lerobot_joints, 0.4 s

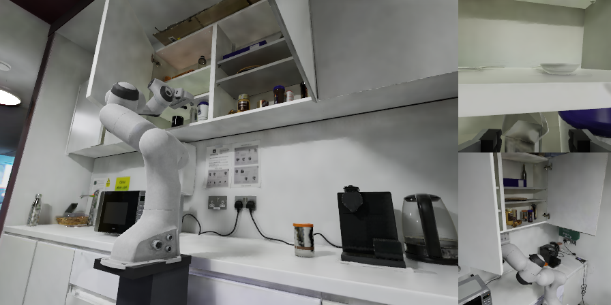R joints -65 -58 59 -87 25 141 71, 483 379 825, 98 -15 -12, -15 -99 1, 56. Camera -517 -570 158, 82 51 25, 52 -85 3
{"j1.pos": -65.2, "j2.pos": -58.5, "j3.pos": 58.9, "j4.pos": -87.3, "j5.pos": 25.3, "j6.pos": 141.3, "j7.pos": 70.6, "grip.pos": 72}

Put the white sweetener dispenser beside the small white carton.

{"j1.pos": -52.1, "j2.pos": -55.0, "j3.pos": 47.3, "j4.pos": -94.5, "j5.pos": 26.2, "j6.pos": 134.4, "j7.pos": 63.0, "grip.pos": 73}
